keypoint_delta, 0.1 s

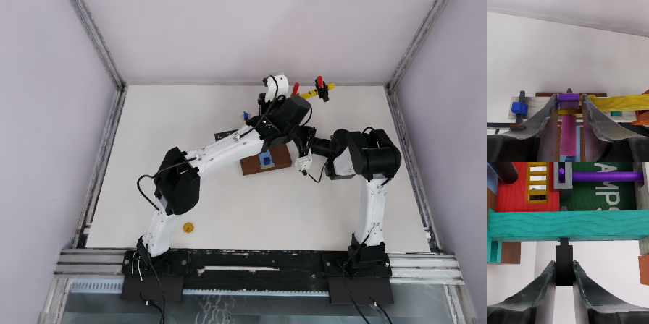R 157 887 625, -95 0 31, 0 -100 1, 16. L 62 734 614, -22 26 94, 98 1 22, 20. Camera 990, -1 87 49, 100 1 0

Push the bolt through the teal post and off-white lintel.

R492500498501484502501516502 L500500500481500496519500505
